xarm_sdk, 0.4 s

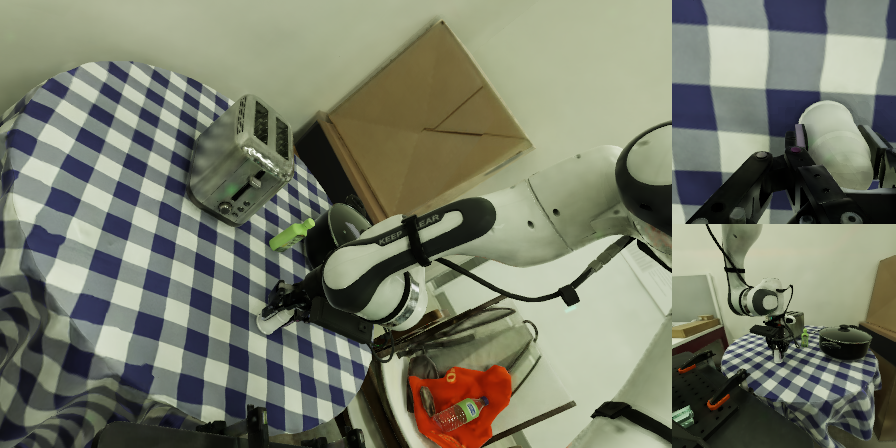R 443 -49 32, 0 0 -100, 6 100 0, 42. Camera 3 500 601, 64 -63 -44, -16 -67 73
arm.set_servo_cartesian([442.6, -48.9, 32.2, 180.0, 0.3, 176.3])
arm.set_gripper_position(402)

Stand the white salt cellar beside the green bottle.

arm.set_servo_cartesian([441.1, -48.9, 76.3, 180.0, 0.1, 176.5])
arm.set_gripper_position(10)
